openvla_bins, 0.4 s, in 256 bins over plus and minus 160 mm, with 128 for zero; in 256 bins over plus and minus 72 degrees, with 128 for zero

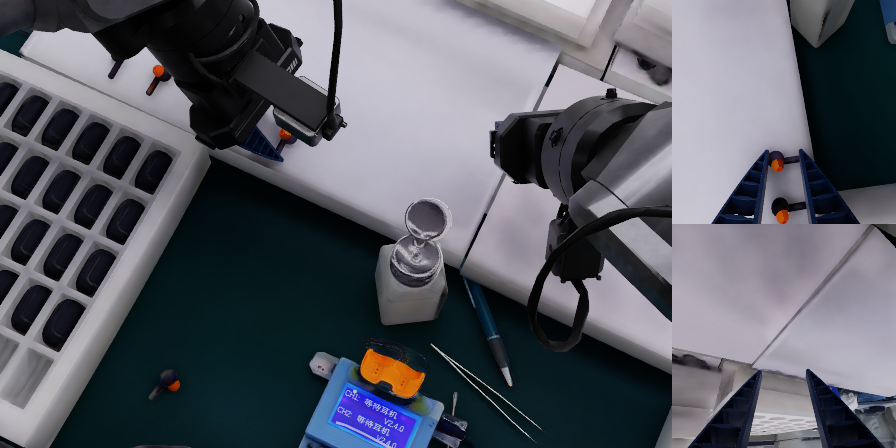R 180 -90 822, -7 -21 97, -99 8 -6, 44. L -51 -82 877, 38 46 80, -56 81 -19, 29. Camera 861, 0 -33 -95

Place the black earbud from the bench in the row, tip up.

128 128 128 128 128 128 113 128 125 120 128 128 128 54
